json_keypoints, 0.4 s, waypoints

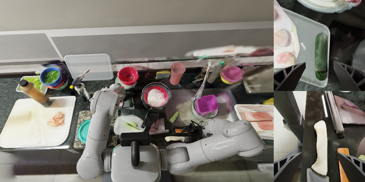R 171 -340 75, 2 58 -82, 100 -2 1, 63. L 486 61 79, 30 -21 -93, 22 -94 28, 61. Camera -86 -5 1136, 52 -1 -85, -2 -100 0
{"right": {"points": [169.1, -409.0, 173.1, 129.4, -339.0, 74.9, 212.5, -340.6, 75.3]}, "left": {"points": [450.0, 86.4, 191.1, 494.5, 23.6, 90.5, 477.0, 99.1, 68.0]}}

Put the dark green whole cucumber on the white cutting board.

{"right": {"points": [168.4, -409.1, 172.6, 128.2, -339.6, 74.0, 212.4, -341.2, 74.5]}, "left": {"points": [448.3, 80.9, 187.1, 491.8, 17.5, 86.5, 475.3, 93.3, 64.0]}}
